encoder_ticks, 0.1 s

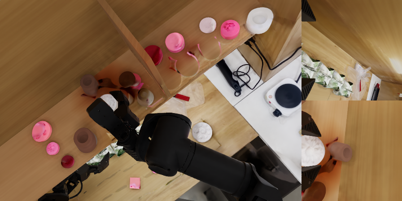R joints -117 -17 78 -84 -132 49 -32, 489 188 498, 46 66 -59, 81 -59 -2, 60. L joints 30 17 37 -150 15 63 -37, 375 333 129, 78 -24 -57, -29 -96 0, 108. Camera 319 -164 1309, 22 24 -94, 16 -96 -21
713,1853,2940,1088,542,2608,1688,60,2384,2244,2472,339,2222,2766,1624,108

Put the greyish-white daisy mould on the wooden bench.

718,1786,2923,995,500,2600,1645,48,2384,2244,2472,339,2222,2766,1624,108
